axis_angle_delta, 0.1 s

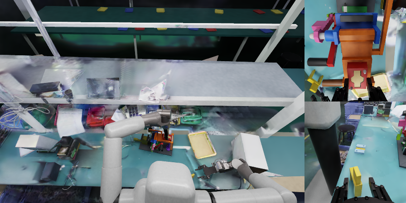R 195 -269 102, -17 94 -31, 98 18 1, 42. L 420 -55 216, -4 -17 -98, 99 -16 -1, 36. Camera -52 57 1192, 63 0 -77, 2 -100 1

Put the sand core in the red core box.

right position: 0.0 0.0 0.0; gripper: 4.0
left position: 0.0 0.0 0.0; gripper: 4.0
